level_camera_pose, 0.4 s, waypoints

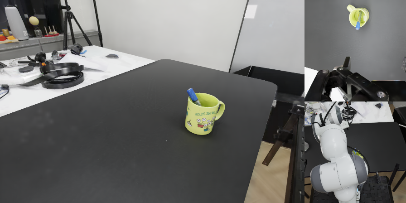R 80 -92 318, 1 96 27, -49 24 -84, 88. Camera 323, 1 50 86, 100 -2 0
R520477330501596527451524416088

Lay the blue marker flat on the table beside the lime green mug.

R528520349500600507454506411088
